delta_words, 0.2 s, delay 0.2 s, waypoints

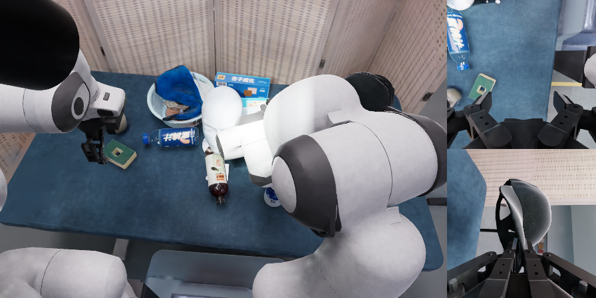R 292 730 590, 91 10 40, 9 -99 4, 5. L -295 687 453, 2 100 -2, -4 -2 -100, 85. Camera 996, 0 84 54, 100 0 0

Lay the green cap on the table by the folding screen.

R right 90 down 70 tipnear 1 cw 11 tipleft 2 close 5
